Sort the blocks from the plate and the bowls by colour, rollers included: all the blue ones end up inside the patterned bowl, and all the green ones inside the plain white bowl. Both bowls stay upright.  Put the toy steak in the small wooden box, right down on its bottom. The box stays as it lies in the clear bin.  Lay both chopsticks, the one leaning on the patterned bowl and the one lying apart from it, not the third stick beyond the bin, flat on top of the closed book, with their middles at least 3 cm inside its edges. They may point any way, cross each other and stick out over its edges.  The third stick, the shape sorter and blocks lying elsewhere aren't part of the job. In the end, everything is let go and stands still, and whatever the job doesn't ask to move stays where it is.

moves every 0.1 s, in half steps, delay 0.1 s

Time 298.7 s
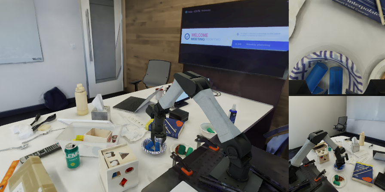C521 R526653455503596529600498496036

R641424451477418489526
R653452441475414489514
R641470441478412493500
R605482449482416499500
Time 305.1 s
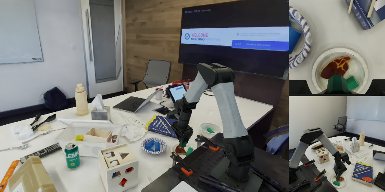C521 R564645454492598518591500542035

R597436586506538504490
R603444586504538502490
R603456582502538502490
R607482574498536502490
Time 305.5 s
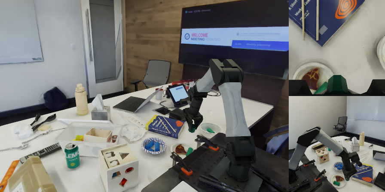C521 R580632471495596528597498523035

R610508563494536504490
R614532555490534505490
R614540557490534505490
R594556556492526504490
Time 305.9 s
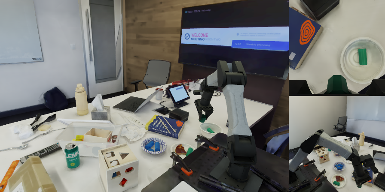C521 R601627487501594535600498503035

R575570551494520504490
R538596532490512505490
R515618517488508505490
R496622504486504505490
